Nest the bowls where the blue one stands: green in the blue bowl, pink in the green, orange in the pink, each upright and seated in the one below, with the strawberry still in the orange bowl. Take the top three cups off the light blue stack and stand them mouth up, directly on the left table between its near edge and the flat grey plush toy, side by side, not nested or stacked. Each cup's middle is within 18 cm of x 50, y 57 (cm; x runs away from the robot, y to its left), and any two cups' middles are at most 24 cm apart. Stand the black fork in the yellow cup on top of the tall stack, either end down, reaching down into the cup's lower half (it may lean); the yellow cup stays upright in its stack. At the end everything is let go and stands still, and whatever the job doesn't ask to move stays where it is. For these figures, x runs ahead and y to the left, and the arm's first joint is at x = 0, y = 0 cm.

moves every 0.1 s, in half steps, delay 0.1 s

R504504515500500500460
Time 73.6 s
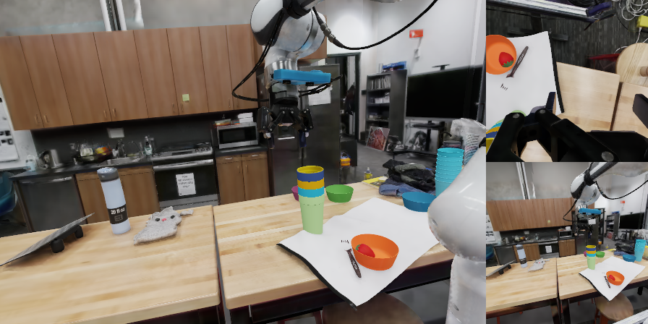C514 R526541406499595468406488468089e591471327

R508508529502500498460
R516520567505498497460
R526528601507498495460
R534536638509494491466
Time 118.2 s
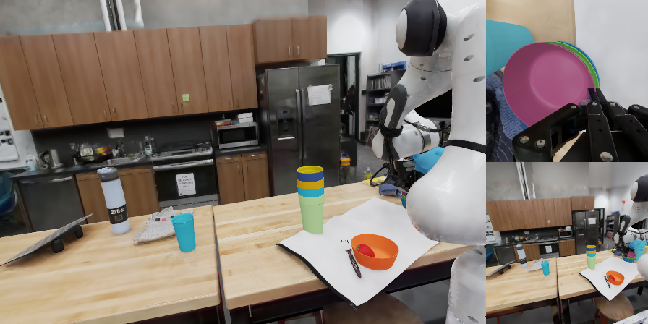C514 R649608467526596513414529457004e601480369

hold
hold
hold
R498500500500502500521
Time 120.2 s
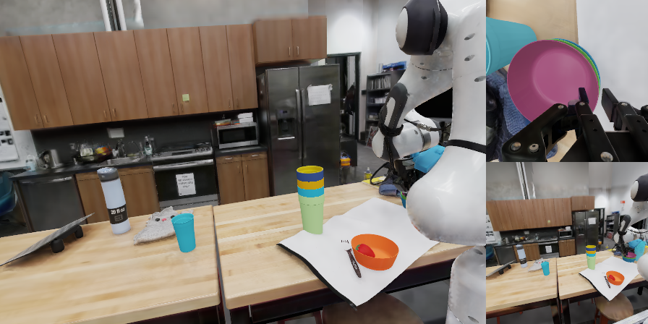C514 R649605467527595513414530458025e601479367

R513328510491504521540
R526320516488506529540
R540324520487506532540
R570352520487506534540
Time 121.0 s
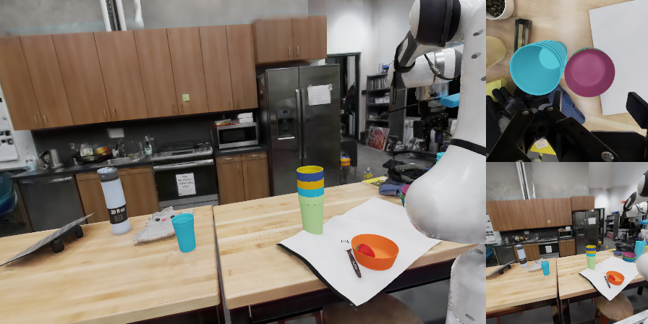C514 R667562467508600503406509466082e604477362

R605510528496496516500
R571516529498494512500
R543516526501492510500
R517506525501492510500
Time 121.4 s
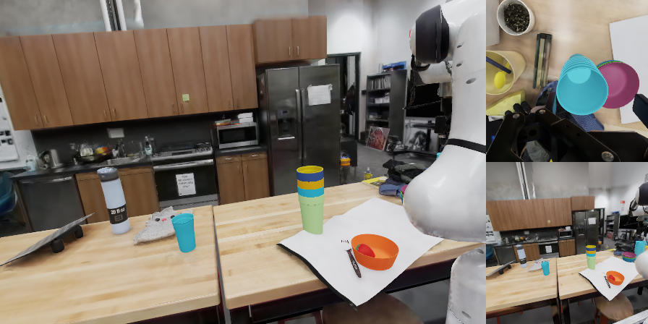C514 R684564467505600499406504468089e610483371

R501498520503492510500
R493492517503494510500
R490492515503494510500
R490492513502494512500
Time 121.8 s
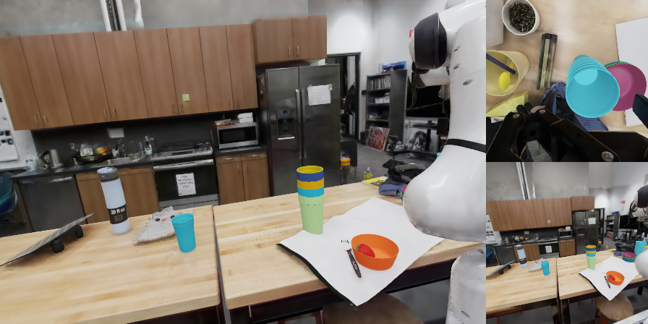C514 R687565468505600498406504467089e612485374

R490494513502494512500
R494496511503496508500
R499500508503498505500
R497502506
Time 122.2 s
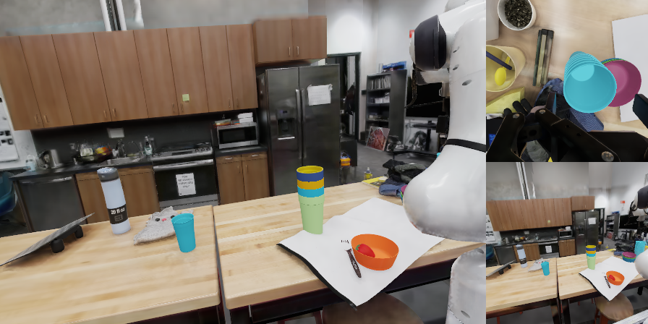C514 R686564469501600499406501465089e613485374

R495500503
hold
hold
hold
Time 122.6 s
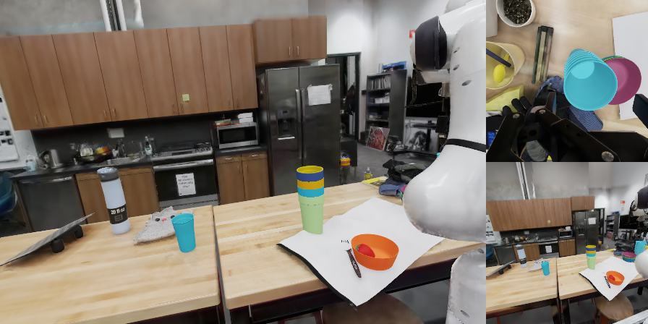C514 R686564470500600500406500465089e613486375

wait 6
R499514496
R497528495
R497542495
R498550498
R500552502
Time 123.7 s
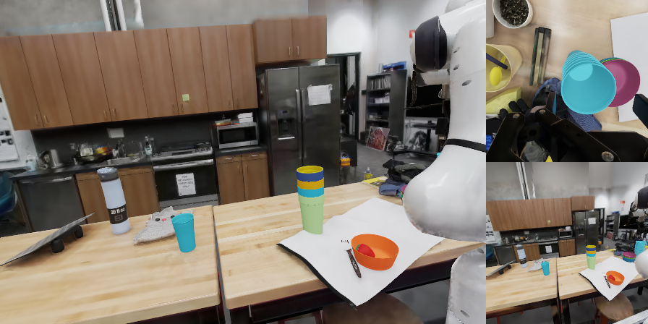C514 R685566469499600499406499465089e613486375

R501552504
R503548505
R503544505
R503532505
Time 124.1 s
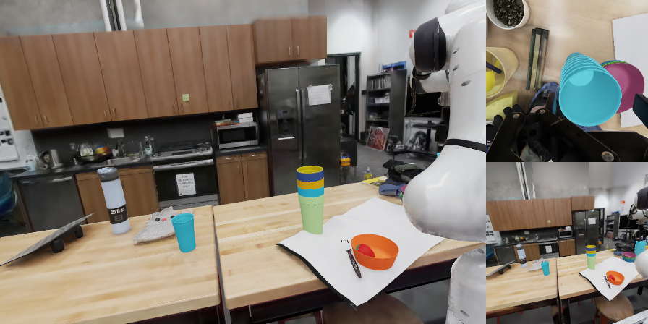C514 R685573469499600498406499465089e613486376

R503522507
R503514507
R503510507
R503510507
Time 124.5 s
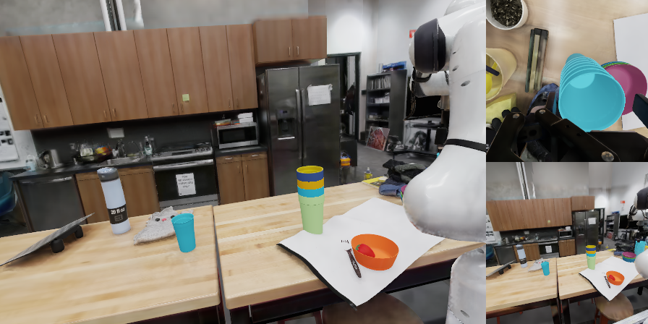C514 R685575469499600498406499465089e614487376

R503510507
R501510504
R500506502
R500504500500498500460
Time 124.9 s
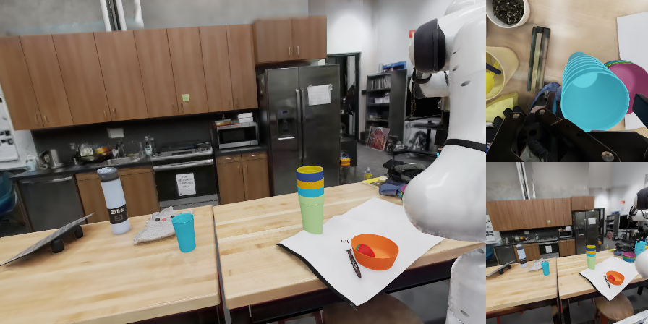C514 R685576470500600500406500465089e614487376

R498500500500498500460
R498498500500498500460
R498498500500498500460
R498498500500498500460
